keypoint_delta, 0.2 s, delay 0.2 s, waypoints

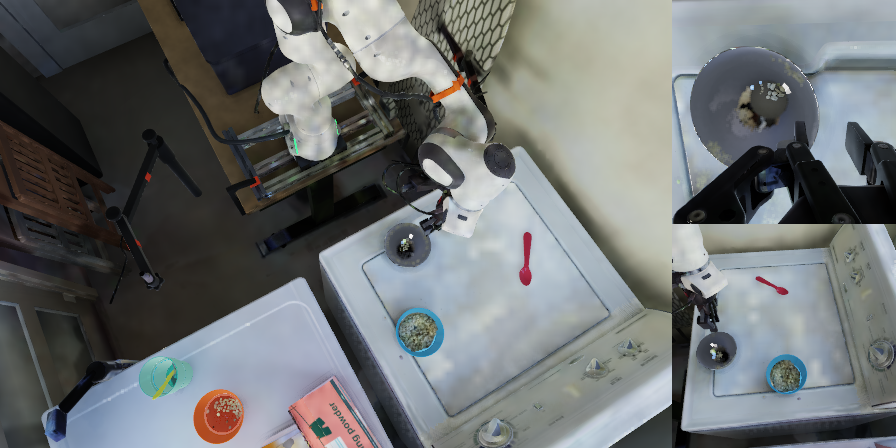R 244 1056 318, -16 98 -8, 87 18 46, 35. Camera 1158, 0 95 30, 100 0 0

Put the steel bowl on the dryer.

R494529497504501501496500497
